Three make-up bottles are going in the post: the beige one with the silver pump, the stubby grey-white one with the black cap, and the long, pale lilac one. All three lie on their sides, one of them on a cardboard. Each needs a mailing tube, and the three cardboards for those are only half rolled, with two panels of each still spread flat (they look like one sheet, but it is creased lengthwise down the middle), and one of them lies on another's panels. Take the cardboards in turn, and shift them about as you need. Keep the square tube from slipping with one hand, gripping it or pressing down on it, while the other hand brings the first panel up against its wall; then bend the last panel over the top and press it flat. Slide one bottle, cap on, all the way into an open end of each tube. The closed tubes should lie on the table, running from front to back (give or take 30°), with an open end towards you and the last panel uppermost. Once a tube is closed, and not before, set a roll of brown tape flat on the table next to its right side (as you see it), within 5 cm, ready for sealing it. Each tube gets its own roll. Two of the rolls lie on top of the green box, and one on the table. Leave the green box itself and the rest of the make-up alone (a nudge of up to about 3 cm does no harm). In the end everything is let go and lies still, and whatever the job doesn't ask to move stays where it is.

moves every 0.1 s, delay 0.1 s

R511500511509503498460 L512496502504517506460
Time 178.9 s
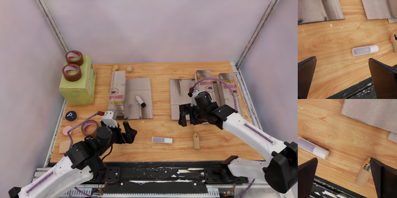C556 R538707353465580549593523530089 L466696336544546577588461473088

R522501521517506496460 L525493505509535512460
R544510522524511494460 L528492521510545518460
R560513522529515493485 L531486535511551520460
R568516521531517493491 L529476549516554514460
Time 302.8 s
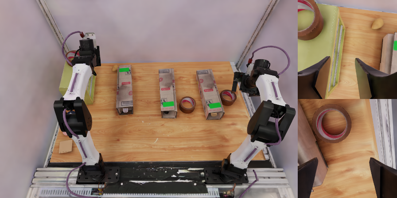C556 R615704393512587548597500476087 L412673428471555579596518523042

L447497522498494500500
L469502527
L485508529
L495510528498503499500
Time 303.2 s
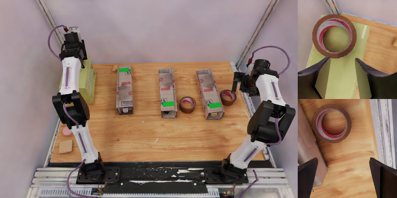C556 R615704393512587548597500476087 L394670436463553576593518533042

L498509525499503499500
L499505514499503499500
L500501506
L502499500499503499500
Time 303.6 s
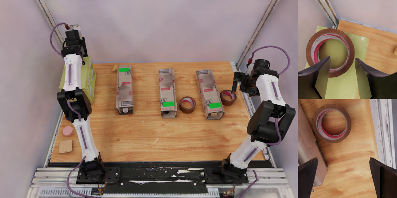C556 R615704393512587548597500476087 L392673444463553577593518532042

L501497500
L501497500
L500497500
hold
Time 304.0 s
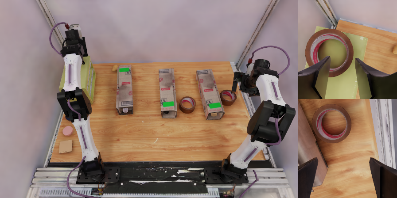C556 R615704393512587548597500476087 L393672444465553577594518531042

L499504500
L499504500
L500504501
hold
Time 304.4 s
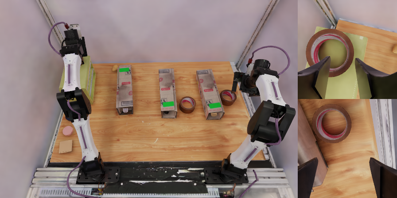C556 R615704393512587548597500476087 L392673444466554577594518530042

hold
L500498500
L500497500
L500497500
L500498500
L500498500
L500498500
L500498500
L500498500
L500498500
L500498500
L500498500
L500498500
hold
L499498510504500501500
L497498520507500501500
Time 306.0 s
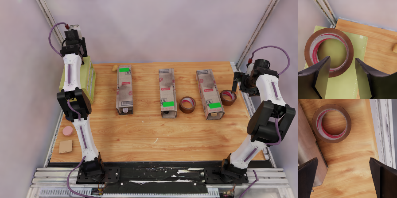C556 R615704393512587548597500476087 L392673444466554577594518529042

L497514519505500501500
L497533515500500500500
L498546510495500499500
L498547507493500499500
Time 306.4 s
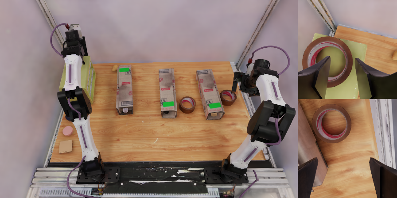C556 R615704393512587548597500476087 L392674448465550580594517530042

L496533511496500499500
L495525512498500499500
L495518510
L496508507
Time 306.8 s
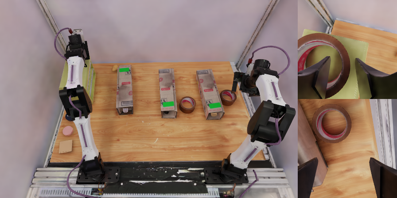C556 R615704393512587548597500476087 L391684450466554577594518529042

L497504503500500500460
L498504502500500500460
L499505502500500500471
L499509500498499499482
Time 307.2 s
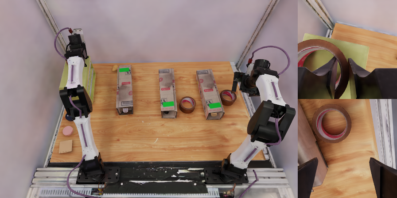C556 R615704393512587548597500476087 L391684451466552578594518529018

L499509500498499499482
L499508500498499499482
L502501490496499499490
L504495480494499498490
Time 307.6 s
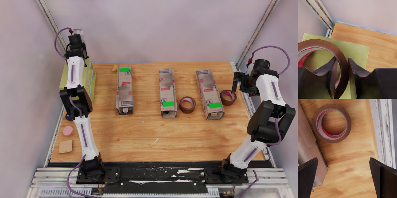C556 R615704393512587548597500476087 L391684451466552578594518529018

L507474477498499498490
L510454475502500498490
L522455475504503498490
L533456480506505498490
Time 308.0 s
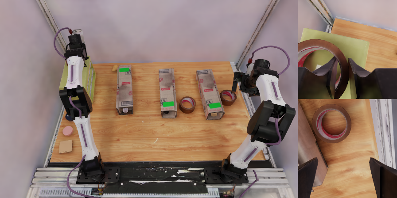C556 R615704393512587548597500476087 L391684449466556576594518529018

L556463479507510497490
L575467480508514496490
L591474479507518495490
L595472480508519495490
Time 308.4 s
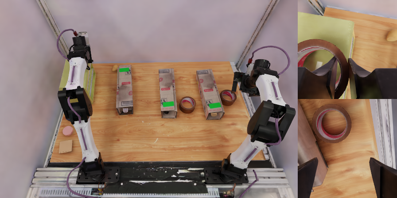C556 R615704393512587548597500476087 L404684441474561575597516521018

L590470481510518494490
L585472480510516494490
L583475479509516494490
L584476479509516493490
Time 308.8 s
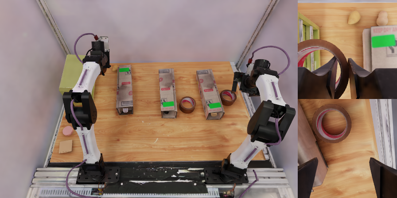C556 R615704393512587548597500476087 L432686434492562578599511502018

L586477479508516493490
L586478478508516493490
L586476479508517492490
L586475479509517492490
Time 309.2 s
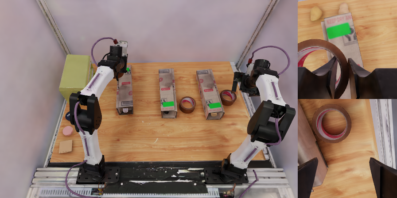C556 R615704393512587548597500476087 L458688428508563577599507485018

L582474482511516491490
L580475485512515491490
L565489490513513491490
L553501495513510492490
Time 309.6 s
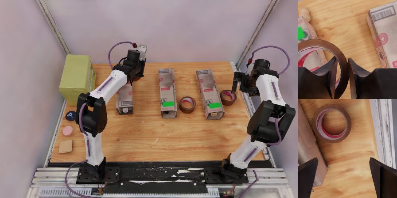C556 R615704393512587548597500476087 L480689423522561576595503470018

L531531498509506494490
L517550499506503496490
L508557501504501497490
L505558500502501498490
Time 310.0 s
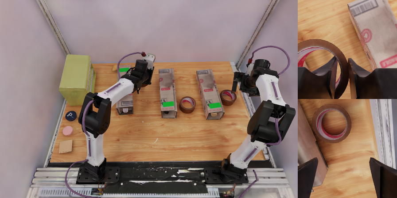C556 R615704393512587548597500476087 L492703419531557576592501462018

L505540500502501498490
L505522500503501498490
L507501503505501497490
L507492504506501496490
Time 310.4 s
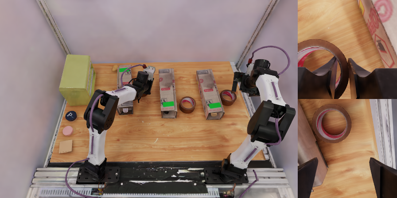C556 R615704393512587548597500476087 L491721417529562573592502461018

L507490503505501496490
L506492501504501497490
L505493500503501498490
L504494500503501498490
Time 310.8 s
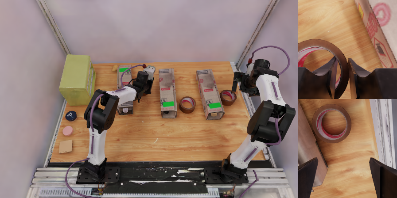C556 R615704393512587548597500476087 L491720418530560574592502461018

L504494499502501498490
L504494500
L503493500
L502493501
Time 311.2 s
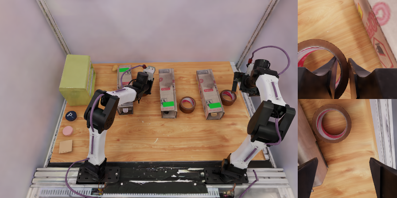C556 R615704393512587548597500476087 L491721418531559575592501461018

L501493501
L500494501
L500494500
L500495500
L500495500
L500495500
L500495500
L500495500
L500496500
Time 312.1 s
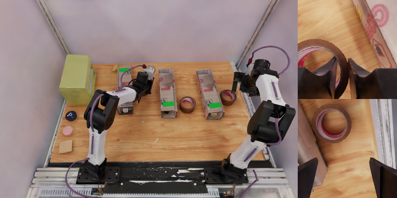C556 R615704393512587548597500476087 L492720418531558575592501461018

L500498500
hold
hold
hold
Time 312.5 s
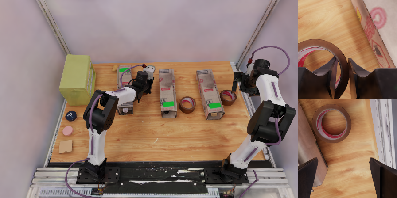C556 R615704393512587548597500476087 L492719418532557576592500461018

L502507504502499499490
L505512509504499498490
L505523508503500499490
L504537505500500500490
L502547500496500502490
L499550495494500504490
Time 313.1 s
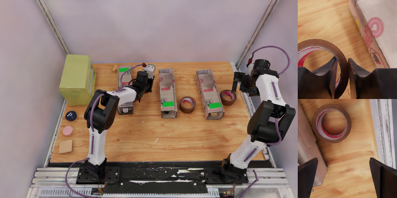C556 R615704393512587548597500476087 L493719420533553578592500461018

L499539495495500503490
L500527497497500502490
L501520499498500502524
L501520499498500502524
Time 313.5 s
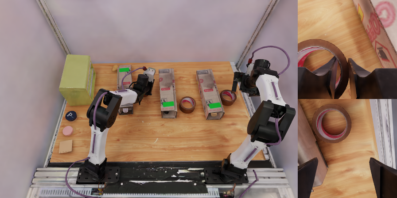C556 R615704393512587548597500476087 L493725419532556577592500461018

L500521498498500502522
L500522497497500502500
L499522496497500502500
L499520496496500502500
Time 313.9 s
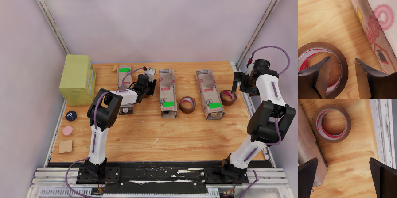C556 R615704393512587548597500476087 L493726420533555577592500461041

L498512496497500502500
L497501496495500503500
L496495495493500504500
L495477494493500504500
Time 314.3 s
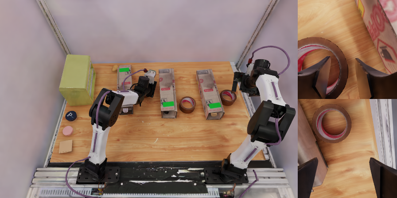C556 R615704393512587548597500476087 L493729419532557575592500461041

L495459492494500504500
L496436495498500501540
L498413498503500499540
L493409489507500497535
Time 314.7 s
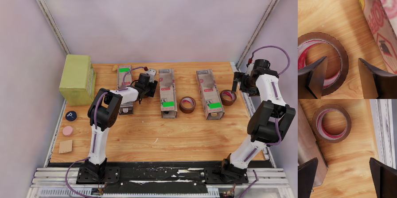C556 R615704393512587548597500476087 L492725417530564571592501461066

L486418475507500497508
L483442469504500498505
L484463470
L490482482
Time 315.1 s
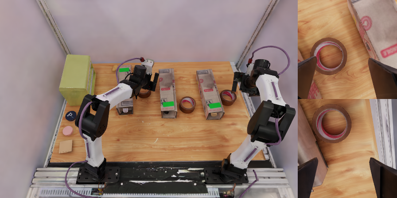C556 R615704393512587548597500476087 L490702413532556576592500461086

L493495487
L495497491
L496495493
L497492494
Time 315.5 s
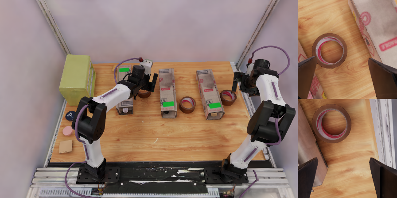C556 R615704393512587548597500476087 L489701411532558575592500461086

L497492495
L497491495
L498491497
L499493498
